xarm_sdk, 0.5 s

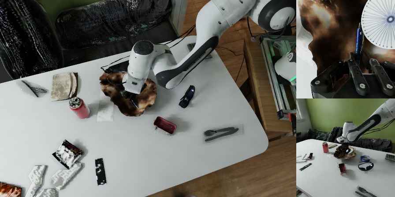R 789 184 28, 21 7 -98, -79 -58 -21, 26. Camera 674 623 881, 3 -46 -89, -100 -7 0
arm.set_servo_cartesian([789.4, 183.8, 27.8, -167.8, -3.6, -54.5])
arm.set_gripper_position(250)

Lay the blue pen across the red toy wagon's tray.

arm.set_servo_cartesian([793.4, 182.6, 26.0, -167.5, -5.2, -54.3])
arm.set_gripper_position(0)
